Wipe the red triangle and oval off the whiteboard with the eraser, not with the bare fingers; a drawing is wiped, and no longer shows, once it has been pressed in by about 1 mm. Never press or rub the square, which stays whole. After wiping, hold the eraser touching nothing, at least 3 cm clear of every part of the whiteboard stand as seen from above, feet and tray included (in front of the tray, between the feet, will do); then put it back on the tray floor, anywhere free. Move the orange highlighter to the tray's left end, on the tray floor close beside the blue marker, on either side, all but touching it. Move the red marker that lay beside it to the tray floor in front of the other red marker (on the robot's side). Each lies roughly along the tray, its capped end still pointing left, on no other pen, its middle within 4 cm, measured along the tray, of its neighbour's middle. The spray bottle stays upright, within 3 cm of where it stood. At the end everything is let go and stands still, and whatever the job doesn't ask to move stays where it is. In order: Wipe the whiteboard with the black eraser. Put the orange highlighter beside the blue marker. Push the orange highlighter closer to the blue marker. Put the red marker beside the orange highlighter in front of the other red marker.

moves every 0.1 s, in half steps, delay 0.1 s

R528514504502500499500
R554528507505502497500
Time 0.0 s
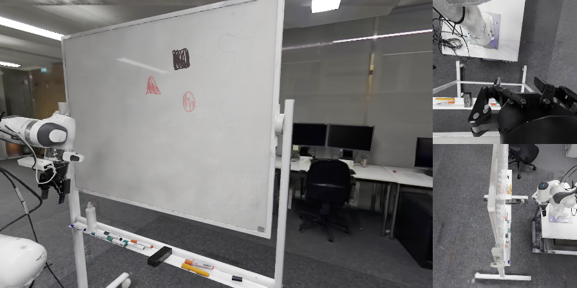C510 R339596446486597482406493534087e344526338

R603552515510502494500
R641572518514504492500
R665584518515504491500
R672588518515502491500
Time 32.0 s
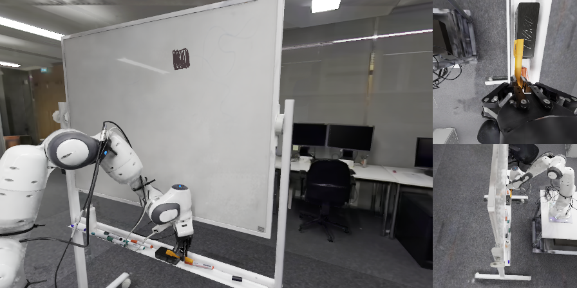C510 R463668465501600508543493590014e392529403

R332494562497500495490
R336494561499500494490
R338494565500500493490
R339492566500498493490
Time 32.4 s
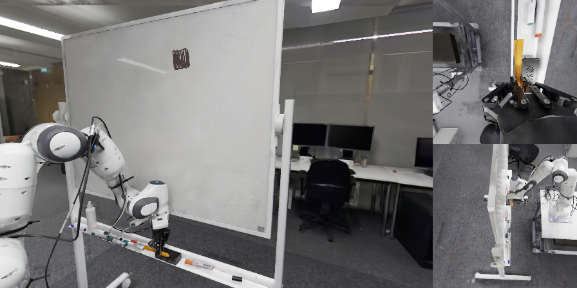C510 R434668474499600504542497591014e382525403

R339492566503498493490
R336492566503498493490
R335494564506496494490
R334494562508496493490
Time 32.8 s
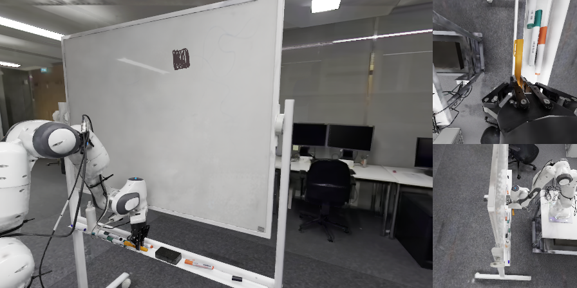C510 R407668483499600502539499592014e373524404

R332494559510494494490
R331494557512494493490
R329494557513494494490
R327492558513494494490
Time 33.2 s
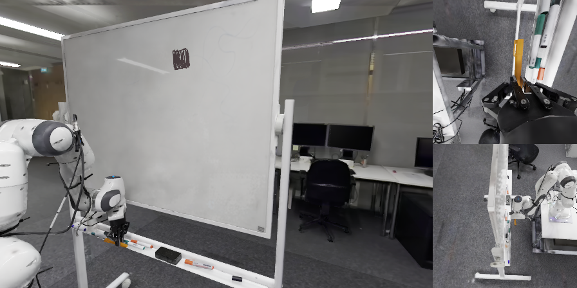C510 R380668490501600503536497593014e366523405

R325492559514494496490
R323494560514492496490
R321494568514492496490
R318498574515494498490
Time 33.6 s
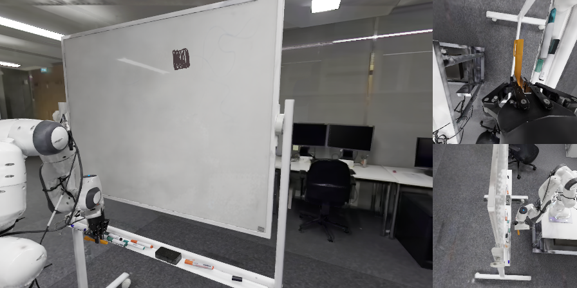C510 R353667494503600507531493595014e360523406

R316504583512496500490
R315510588510496501490
R316514597
R316516606
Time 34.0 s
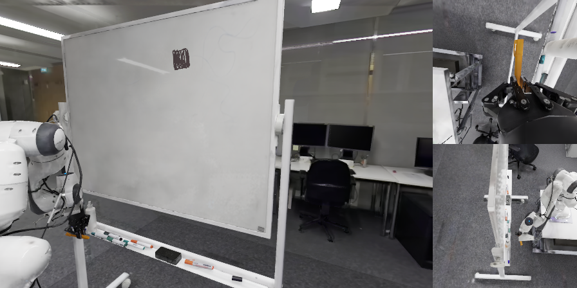C510 R327665501504599512527487595014e354526410

R325518620503506501490
R332520632501508502490
R373522635500514500490
R412526633502516499490
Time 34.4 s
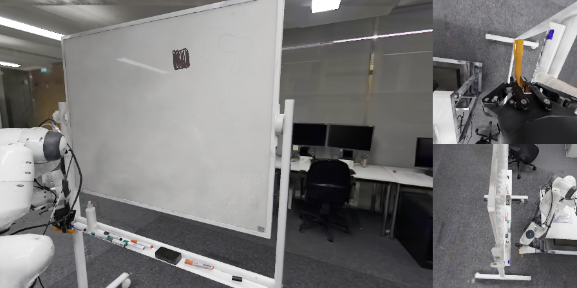C510 R302664512504599512528487595014e347532420

R451528604502514499490
R474526577503508498490
R483522550503506498490
R486516534
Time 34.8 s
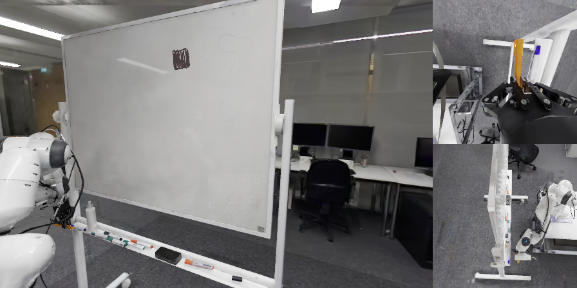C510 R295666523504599511533488594014e344540428

R486510527
R487508524
R489510521
R492510514
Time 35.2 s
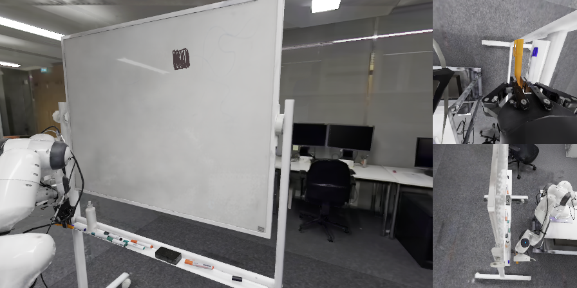C510 R294666525505599512534487593014e343542430

R498508508
R500504504
hold
R502496499
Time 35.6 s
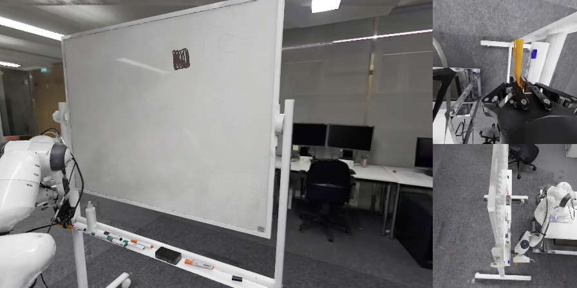C510 R293668527505599513534486593014e341543431

R501496497
R501496497
R501496497
R501496497
R501496497
R501496497
R501496497
R512498521504500500490
R522500545508502498490
R533504571512504497490
R539512591514506496490
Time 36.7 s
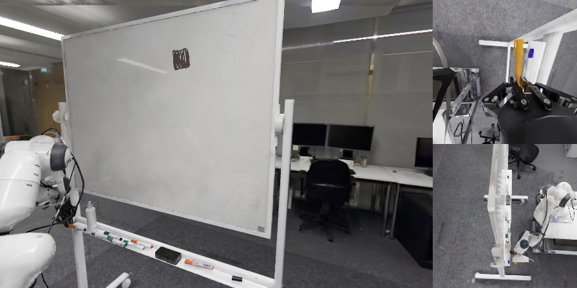C510 R295667530506599514534484593014e342544432

R535522598514506496490
R528532600515506498490
R515546582512504500490e472558538
R505554562509502499490e468556533
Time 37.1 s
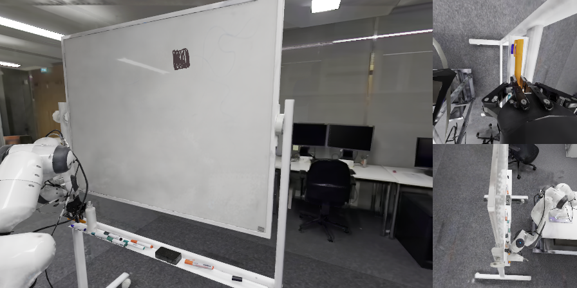C510 R303667541510597520537478590014e342547435

R495554543
R487548529
R487542524
R490538522
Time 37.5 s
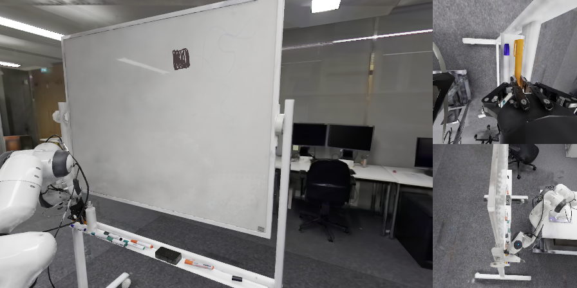C510 R304673546512597522537475590014e339553438

R494534520
R492530519e480526510
R490524515e478520506
R489518513
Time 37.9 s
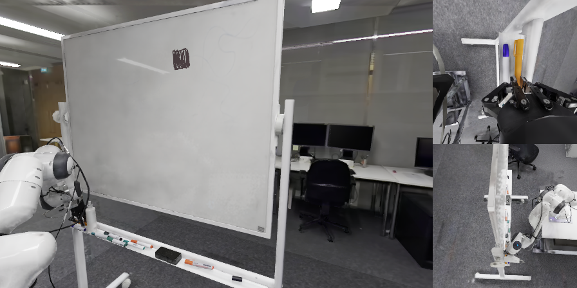C510 R305676547512597522538475589014e338555439

R487514510
R490514511500496504490
R493514511500496504514
R496514509
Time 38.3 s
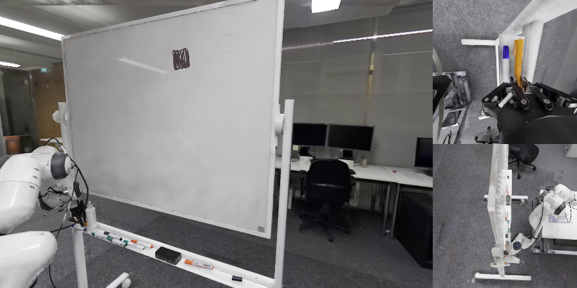C510 R304677548511597523538475589014e336556439

R495498503
R493480497501500502496
R491452489500500500490e490468476
R493432481500500500491e493454465
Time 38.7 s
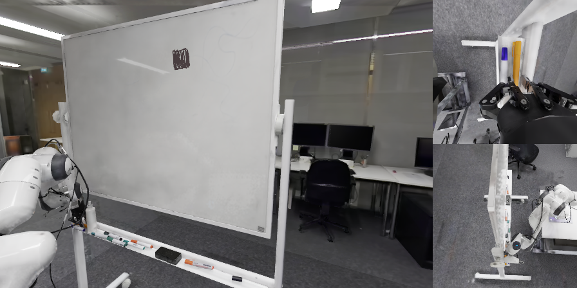C510 R303677549510597523537475589022e336557439

R481446469
R470472455
R474498446495502499540
R480516447495504499540
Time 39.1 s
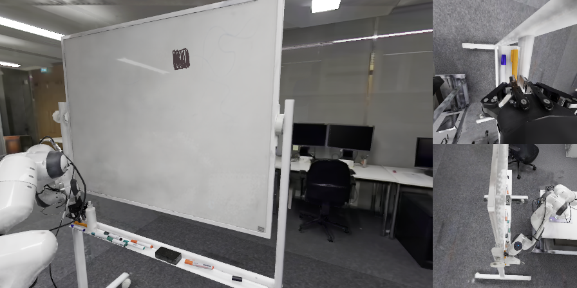C510 R298672549508596525536473589018e333554437

R495522461496504498540
R506526475496506498540
R511532487499506498535e486508499
R513538494500506500526e483516503
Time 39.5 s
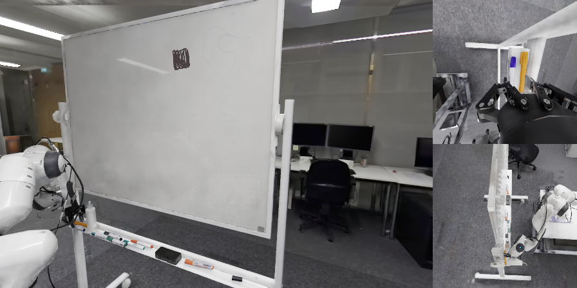C510 R296675545509597523535475590050e331555436

R510540497500504500517
R505538497500502500509
R504532500
R504526502
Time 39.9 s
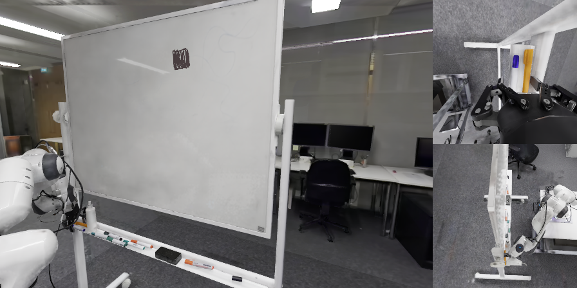C510 R297681545509597523537475589072e329558437

R501514497
R497508490
R493502485
R493498481
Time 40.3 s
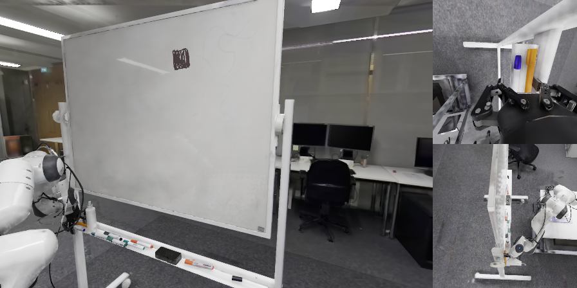C510 R297684545509597524537474590072e329559438

R493498476e484488484
R495498473e482486483
R496500470
R497500467
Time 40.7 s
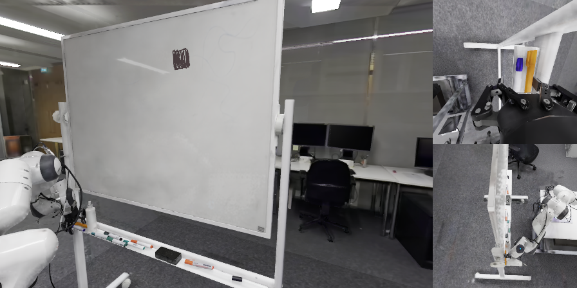C510 R296684545509597524537474589072e327559437

R503498470
R508496474
R509494476
R510494478
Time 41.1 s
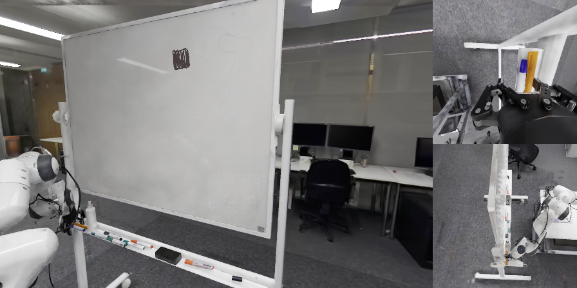C510 R295684543510597524536474589072e325559436

R507492477
R506492480
R506492482
R502492487
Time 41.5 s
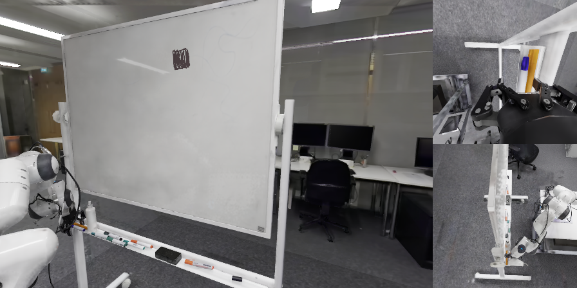C510 R295684542510597524536474590072e326558436

R499496494
hold
hold
R498504504
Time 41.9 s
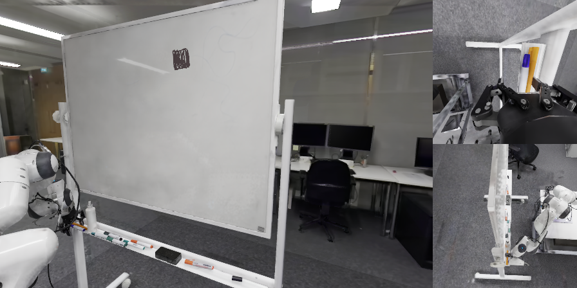C510 R296683540510597523537475589072e326556435

R498504504
R498504504
R498504504
R498504504
R498504504
R498504504
R498504504
R497490502500500500506
R496478498500500500506
R493452488498498501505
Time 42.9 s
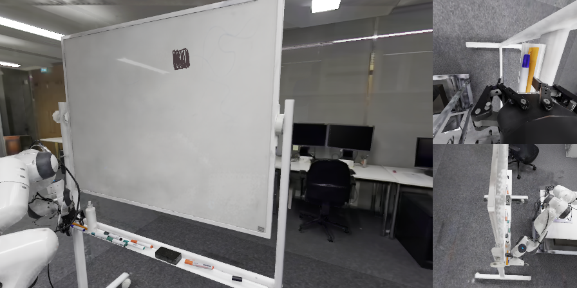C510 R296683540509597523537475589075e326556435

R491428477
R479416431489490502500
R474412383479482503500
R519428353476478503500
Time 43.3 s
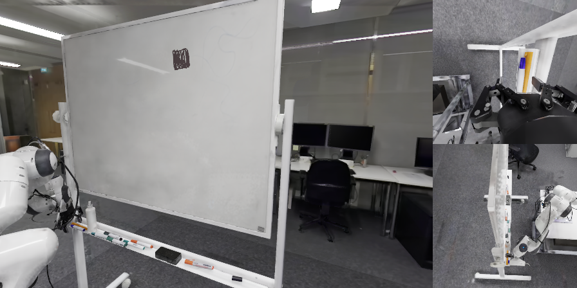C510 R292676538507597523536476590078e327552432

R569444344479478503500
R631462358483484503460
R670474375489490502460
R683480390494494501460
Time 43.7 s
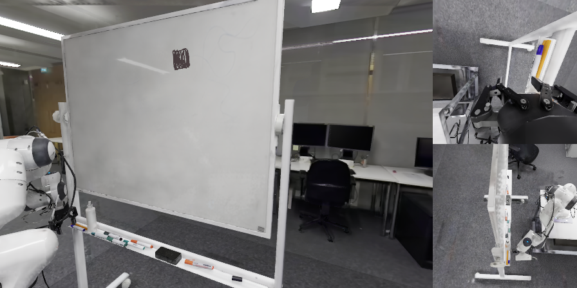C510 R299670521505599515529484594071e334539424

R685482396495496503460
R681482405497498502467
R681482412498500504476
R680482422496502505485
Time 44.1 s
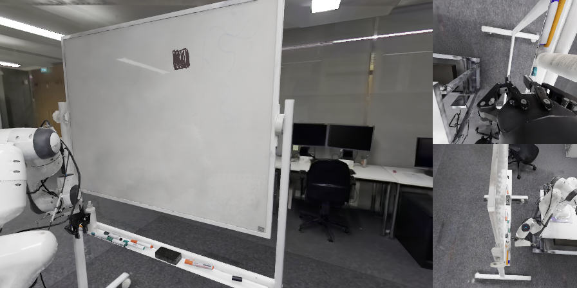C510 R327670509505599512530487594034e345530416

R679482429496502505494
R680482438495504503500
R679484444495504503500
R675484446493504504500
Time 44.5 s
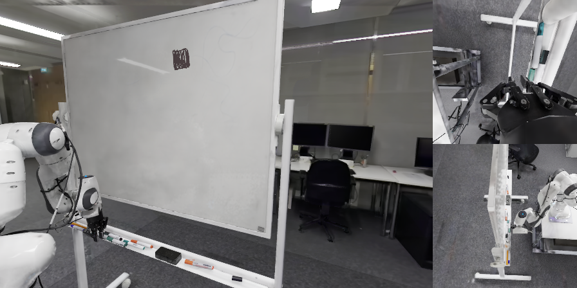C510 R355670501504599509534490593024e354526411

R675486449494504506500
R673488447494504506500
R672488445493502504500
R671488443495500503500
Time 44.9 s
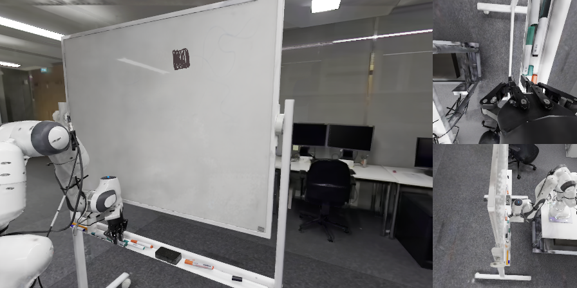C510 R383669495503600507539492592024e362525409

R669488443
R667488444501494502500
R667488444503492501500
R669490447509490499500
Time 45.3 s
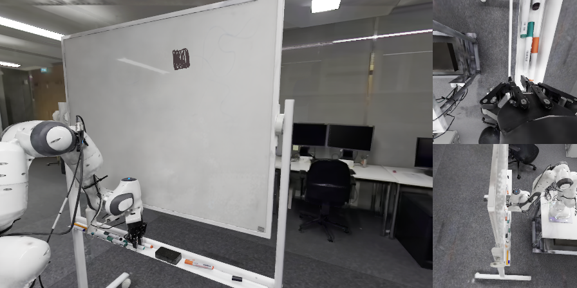C510 R410669486504600507540492591024e368525408

R672490452512488497500
R675494453514486496500
R679498453515484493500
R679502455515484493500
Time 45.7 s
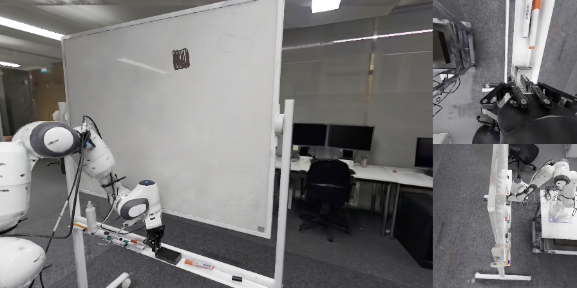C510 R435666477505599514537485592024e375525406

R679506460515482493500
R676516471513484494500
R677526480510486497500
R647534493506488499500
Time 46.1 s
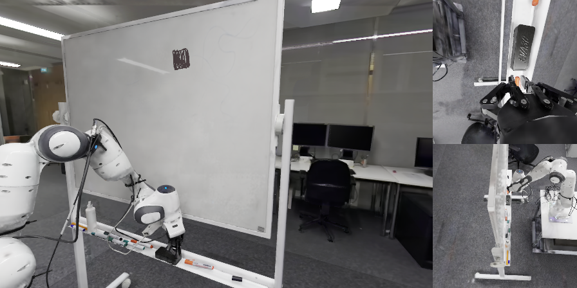C510 R462666469508597522532477592024e385528407

R620540505503490501500
R572534515501492502500
R536522521502492503500
R512512521502494503500
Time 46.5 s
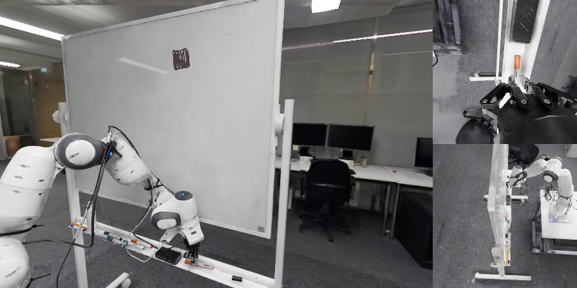C510 R479670466509597522530476592024e394534410

R505502516503494505500
R504498511502494503500
R504498507502494503500
R503500505
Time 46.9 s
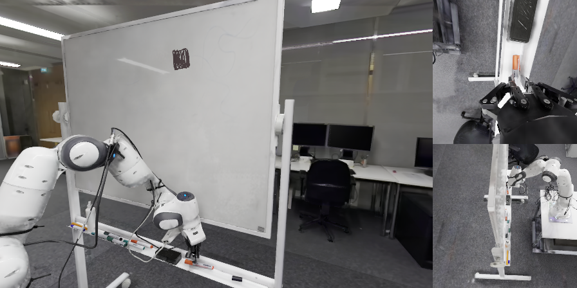C510 R480671468509597523529476593024e395535411

R502502503
hold
hold
hold
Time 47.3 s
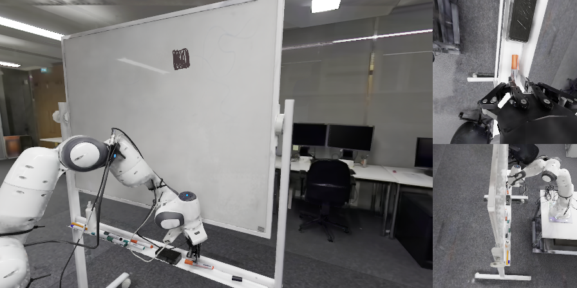C510 R480671468507597524527475593024e396536411

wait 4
R500508500500502500500
R498516501500504500500
R498522501
R501526502
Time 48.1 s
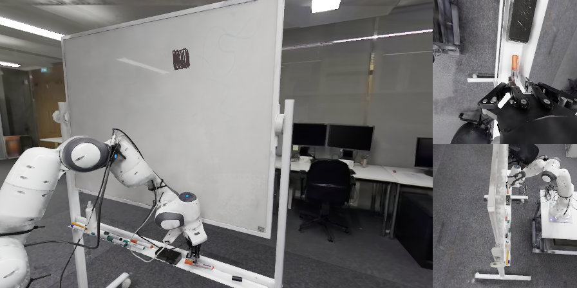C510 R480672469506597524528475593024e396536412

R505526501
R509526499
R509524499
R509520499
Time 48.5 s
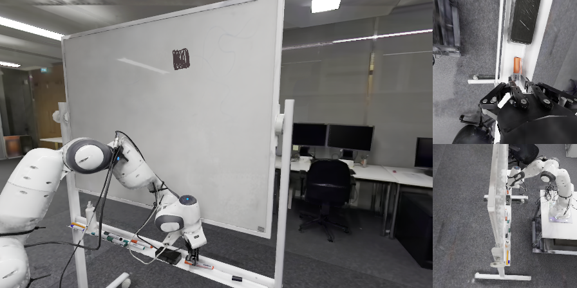C510 R479676469505597524529476593024e398538413

R510516501
R510514501
R510510501
R508506502
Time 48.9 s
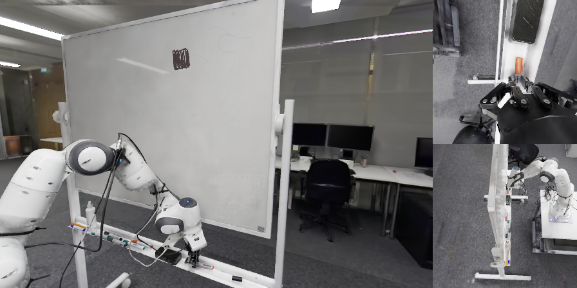C510 R479678469505597524529476593024e399539414

R507504500
R507502500
R507500500
R509500499
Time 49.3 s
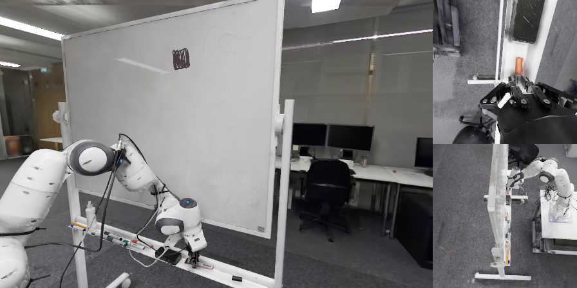C510 R479678469505597524529476593024e399539414

R506502499
hold
R501502497500500500476
R499500498500500500476
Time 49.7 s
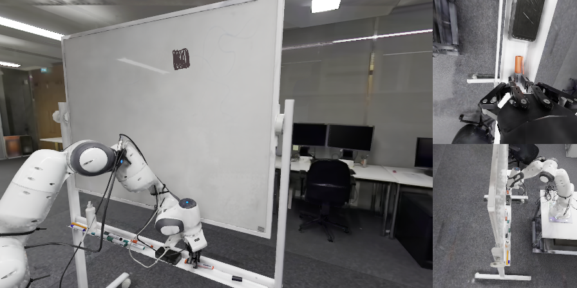C510 R480678469507597524529475593023e399540414

R499498498500500500478
R498498501500500500483
R498498501500500500483
R498498501500500500483
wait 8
R498486497
R497476495
R492454491
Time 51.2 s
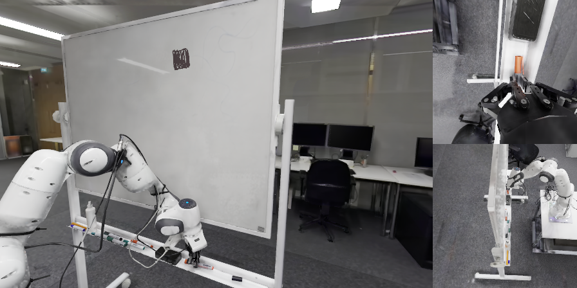C510 R480678469507597524528475593016e399539414

R486436485
R459416483
R430404481498502504490
R380422498496506505490
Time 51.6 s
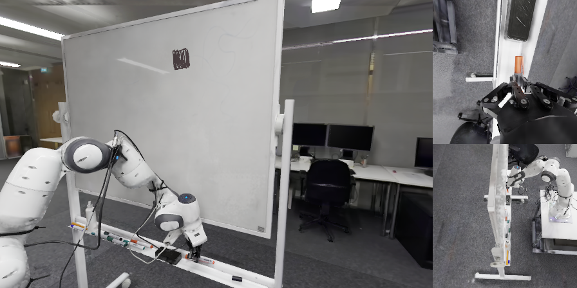C510 R480671469509596525528473592016e396536411

R339444515496508505490
R311470527496510505490
R304486532497510502490
R309494531497510499490
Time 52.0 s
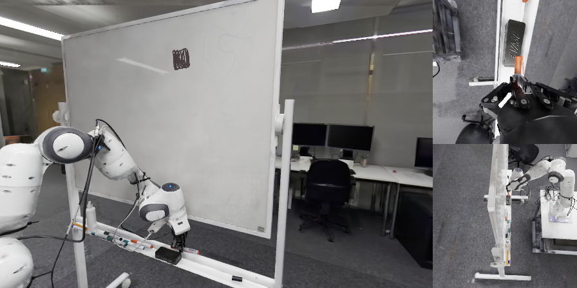C510 R460663475508597525530474592016e384528407

R315494530499512498490
R319492529500512500490
R322492530500512500490
R329492530500512500490
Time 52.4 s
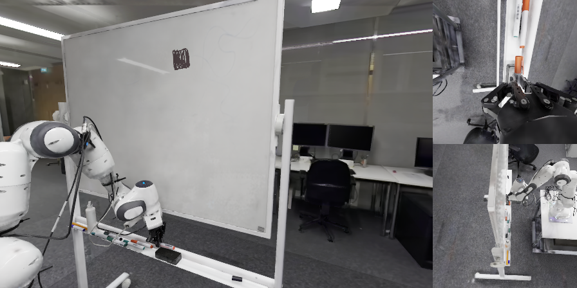C510 R431664484509597524534474591016e374524405

R335494532500512500490
R369514530500510500490
R403534528500510500490
R449552519500508500490
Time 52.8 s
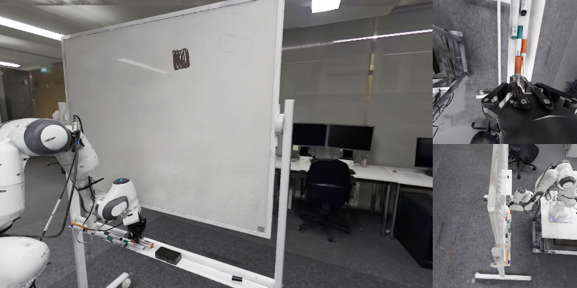C510 R406664491509597524537474589016e367523404

R480566517499506498490
R501566513499506498490
R507562515
R509548515
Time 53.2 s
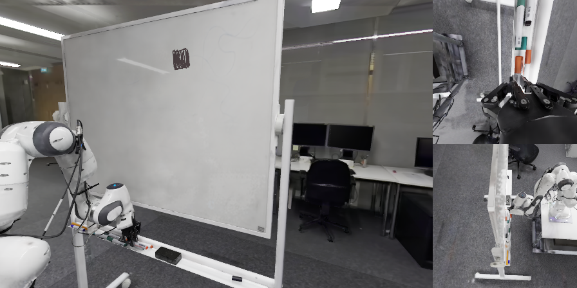C510 R400671493510596524538474589016e366525410

R511536514
R510522513
R508514509
R507510508
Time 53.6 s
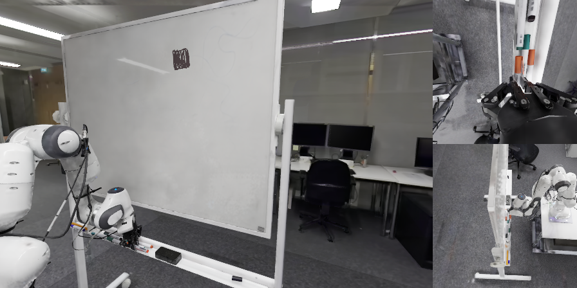C510 R401675494510597524539474588016e367528414

R506508506
R506508506
R505508504
R505508504
